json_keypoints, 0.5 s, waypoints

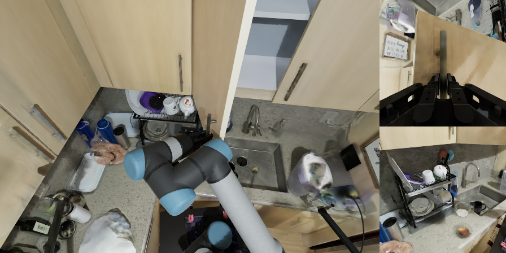R 235 97 726, 63 -65 -42, 72 70 0, 12. Camera -156 133 1300, 60 4 -80, 6 -100 0
{"arm": {"points": [158.8, 175.6, 776.2, 223.3, 86.3, 726.0, 246.2, 108.5, 726.1]}}

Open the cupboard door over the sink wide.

{"arm": {"points": [153.8, 190.7, 775.6, 216.3, 98.7, 725.1, 247.6, 131.0, 725.1]}}
